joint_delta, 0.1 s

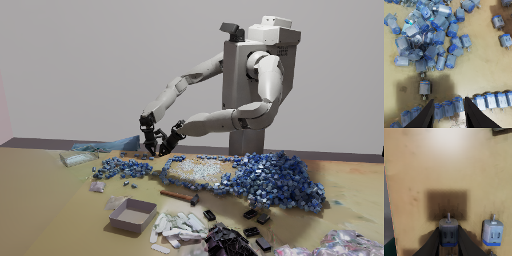R joints -58 -32 83 76 20 19 76, 585 -85 21, -15 8 -98, 46 89 0, 19. L joints 61 54 -90 -105 81 33 -18, 589 126 109, 48 -37 -80, -62 -78 -1, 32. Camera 1007 1761 871, -32 -88 -34, -94 34 0

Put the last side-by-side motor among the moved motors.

R501502500497498502501481 L500500500500500500500501
